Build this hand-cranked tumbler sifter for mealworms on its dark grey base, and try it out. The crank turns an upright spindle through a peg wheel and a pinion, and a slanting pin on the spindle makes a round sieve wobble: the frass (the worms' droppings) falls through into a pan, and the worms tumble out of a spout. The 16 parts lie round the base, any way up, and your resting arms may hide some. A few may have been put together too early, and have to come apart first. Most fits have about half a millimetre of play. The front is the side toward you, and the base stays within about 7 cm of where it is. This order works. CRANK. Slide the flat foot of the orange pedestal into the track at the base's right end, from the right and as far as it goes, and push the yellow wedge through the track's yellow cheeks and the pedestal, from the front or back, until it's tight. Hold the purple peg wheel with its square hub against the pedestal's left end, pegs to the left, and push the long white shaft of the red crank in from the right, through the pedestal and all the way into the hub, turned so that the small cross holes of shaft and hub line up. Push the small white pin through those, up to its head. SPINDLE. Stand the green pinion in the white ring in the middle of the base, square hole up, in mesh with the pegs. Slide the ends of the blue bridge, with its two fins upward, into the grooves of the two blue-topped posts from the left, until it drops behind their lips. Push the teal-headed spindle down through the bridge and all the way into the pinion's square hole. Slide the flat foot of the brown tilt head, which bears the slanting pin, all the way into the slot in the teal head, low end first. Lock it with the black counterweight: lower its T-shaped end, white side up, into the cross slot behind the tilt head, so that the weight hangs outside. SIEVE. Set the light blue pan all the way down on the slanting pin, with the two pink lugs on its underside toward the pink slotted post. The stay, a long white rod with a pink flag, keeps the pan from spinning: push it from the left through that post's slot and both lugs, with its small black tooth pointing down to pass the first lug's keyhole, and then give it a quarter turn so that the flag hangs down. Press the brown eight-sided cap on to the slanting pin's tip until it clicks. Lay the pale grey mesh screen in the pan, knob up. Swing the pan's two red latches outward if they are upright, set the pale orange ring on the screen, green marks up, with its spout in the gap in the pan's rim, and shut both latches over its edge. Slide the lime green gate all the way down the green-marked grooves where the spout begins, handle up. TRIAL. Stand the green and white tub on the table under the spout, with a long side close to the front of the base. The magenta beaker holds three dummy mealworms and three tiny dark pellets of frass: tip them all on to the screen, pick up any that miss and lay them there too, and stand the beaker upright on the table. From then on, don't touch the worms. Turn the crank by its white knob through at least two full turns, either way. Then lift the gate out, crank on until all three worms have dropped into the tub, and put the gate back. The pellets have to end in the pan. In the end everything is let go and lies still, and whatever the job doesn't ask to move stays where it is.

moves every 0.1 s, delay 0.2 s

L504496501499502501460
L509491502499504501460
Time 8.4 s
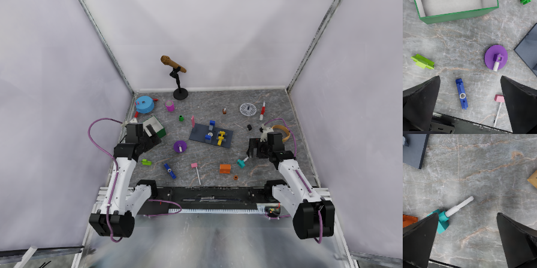C560 R567728351479577561597522507085 L428698353492575566587473541085

L519484506498509502460
L527475510498512502485
L534469514499514503490
L537471515499515503500
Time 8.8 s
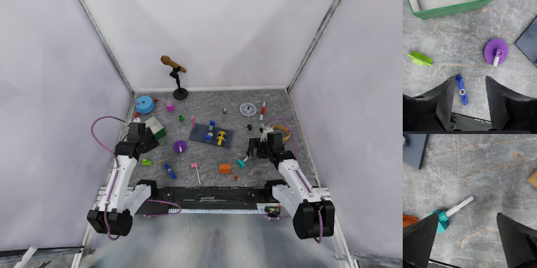C560 R567728351479577561597522507085 L432698353496577563590475536038

L532477511499512504500
L533481511499511504500
L535483512499511504500
L538483514500511504500
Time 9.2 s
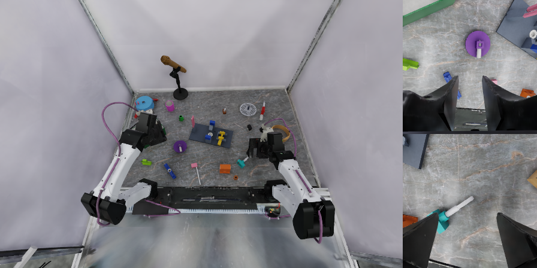C560 R567728351479577561597522507085 L444692356505579561596478520032

L540486516501511504500
L540489517502509504500
L541491518502509503500
L532491516503506502500
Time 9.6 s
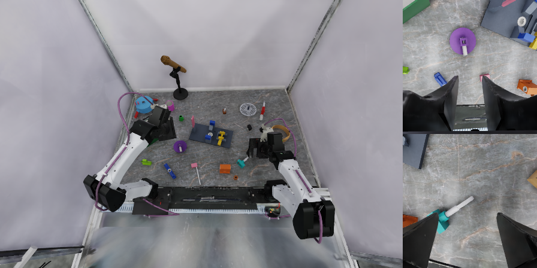C560 R567728351479577561597522507085 L457690359511582557598483505032

L533493516503506502500
L536495516504506502500
L544497517504507502500
L536497515504505501500
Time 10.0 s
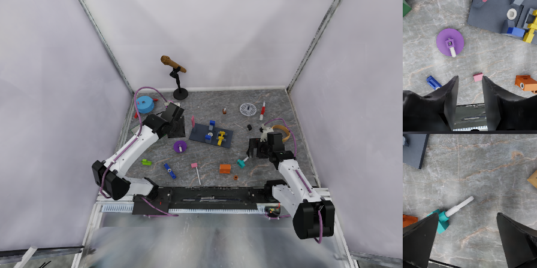C560 R567728351479577561597522507085 L467691361514584553599487496032

L535500515505504500500
L535501516505504500500
L543504517506505500500
L537502516505504500500
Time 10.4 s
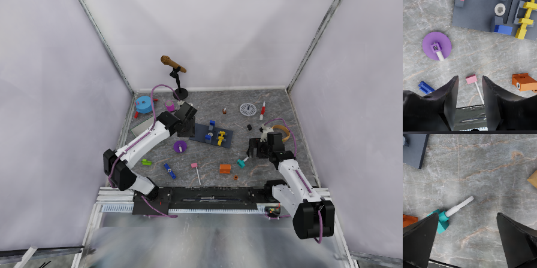C560 R567728351479577561597522507085 L478695362515585550599490487032

L536506514505503500500
L536506514505503500500
L542509515506503500500
L536506513506503499500
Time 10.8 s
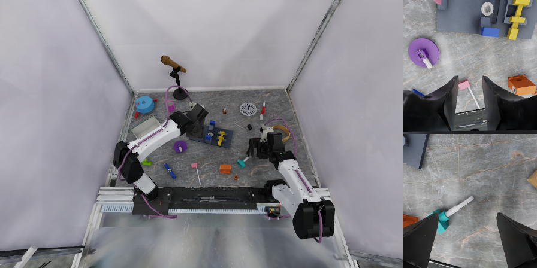C560 R567728351479577561597522507085 L488701364516586548598493481032

L534510512505502499500
L533511512506502499500
L539516512506502499500
L534512511505502499500
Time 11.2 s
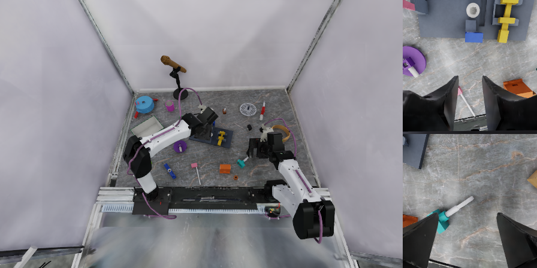C560 R567728351479577561597522507085 L497707364516587547597496475032

L533514510505502499500
L533514511506501499500
L535517511506502498500
L529512509505501498500
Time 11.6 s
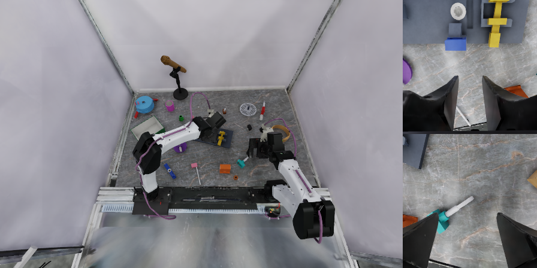C560 R567728351479577561597522507085 L505716364515588546596498471032

L525512508505501498500
L522507510506500498500
L523508510506500498500
L522509508505500499500
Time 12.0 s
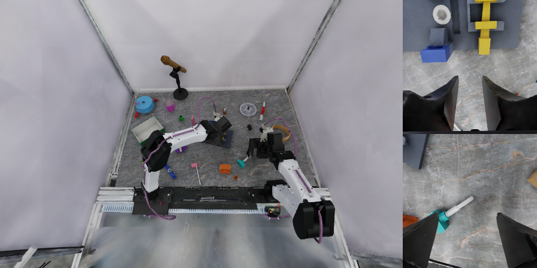C560 R567728351479577561597522507085 L511723364516588545595500468032

L518504508505499498500
L516500509505499498500
L515497509505499497500
L515499509505499498500
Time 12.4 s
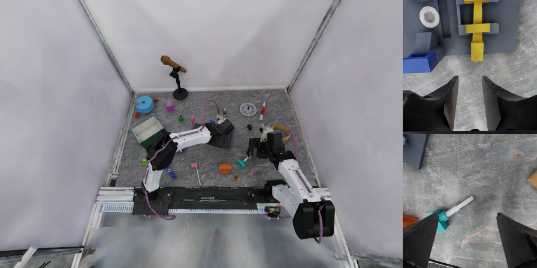C560 R567728351479577561597522507085 L514729364515588545594501466032

L515501508505499498500
L513499507505499498500
L510496506504499498500
L505495505503499499500
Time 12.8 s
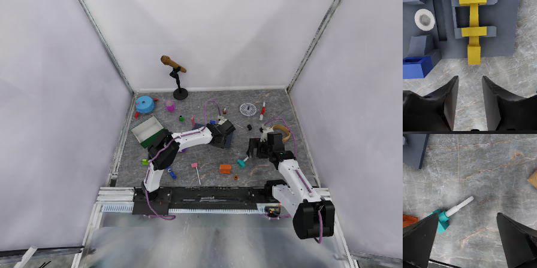C560 R567728351479577561597522507085 L515731364515588546594501466032

L504495504
L504495504
L504495504
L504495504
L504495504
L504495504
L504495504
L504495504
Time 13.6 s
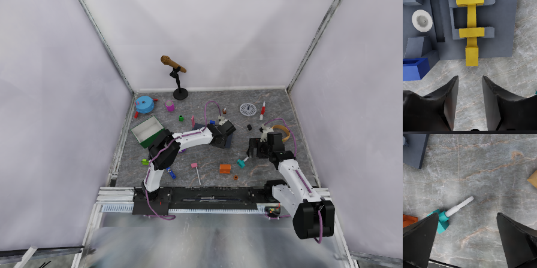C560 R567728351479577561597522507085 L516731365516587546594501466032

L504496503
L503498502
hold
hold
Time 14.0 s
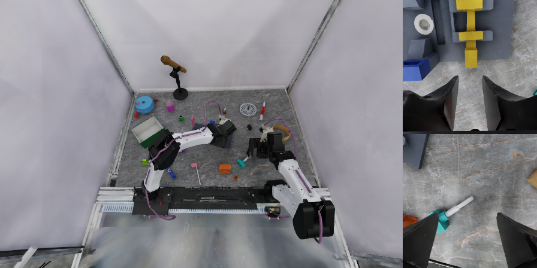C560 R567728351479577561597522507085 L517730365516586548594501467032

hold
hold
hold
hold
